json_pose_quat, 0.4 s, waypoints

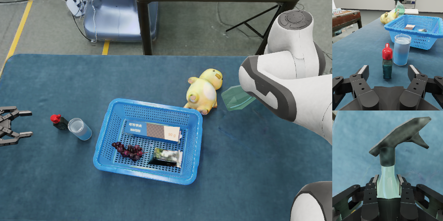R 667 -366 155, 8 -23 -97, -94 -34 1, 31. L 493 478 109, 30 -88 -37, -95 -32 0, 70. Camera 238 -27 858, 40 3 -92, 5 -100 -1
{"right": {"position": [0.667, -0.366, 0.155], "rotation": [0.074, 0.813, -0.570, 0.099], "gripper": 0.031}, "left": {"position": [0.493, 0.478, 0.109], "rotation": [0.327, 0.674, -0.482, 0.454], "gripper": 0.070}}

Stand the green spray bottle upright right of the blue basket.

{"right": {"position": [0.616, -0.331, 0.182], "rotation": [0.208, 0.780, -0.492, 0.326], "gripper": 0.000}, "left": {"gripper": 0.071}}
